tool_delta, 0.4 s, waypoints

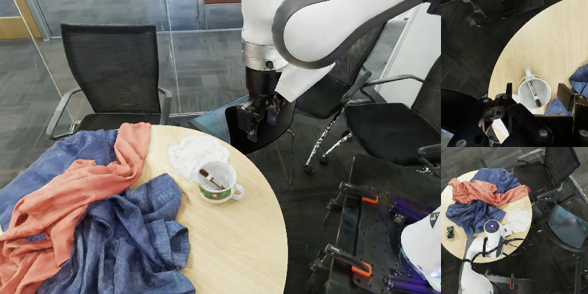R 97 413 467, 7 100 -2, -69 4 -73, 68. Camera 733, 0 71 70, 100 0 0

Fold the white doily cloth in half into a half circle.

R419508522498496511494
